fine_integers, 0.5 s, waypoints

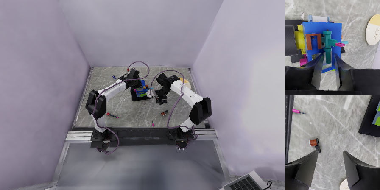R 232 -129 156, -13 42 -90, 95 32 2, 60. L 389 16 158, 61 -33 -72, 11 -87 49, 27. Camera -196 22 937, 53 -3 -85, -2 -100 2
23191,-12890,15624,-16027,-22411,-3890,6000,38857,1553,15799,25354,3630,8303,2667

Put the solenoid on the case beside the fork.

18208,-16425,9857,-15925,-25446,-1384,5990,38857,1552,15799,25416,3650,8209,2774
